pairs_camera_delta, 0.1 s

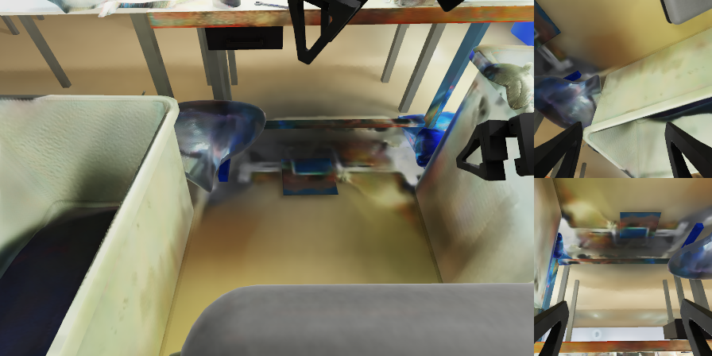R 312 -24 357, 0 14 99, -100 3 0, 89. L 60 -158 304, -18 57 80, -48 65 -58, 66. Base. Camera 214, -2 -67 -74

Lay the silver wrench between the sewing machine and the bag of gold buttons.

R: position x=+0 y=+0 z=+0 | L: position x=+0 y=+0 z=+0 grip=-1 | base forward=+10 left=+0 turn_left=+0.0
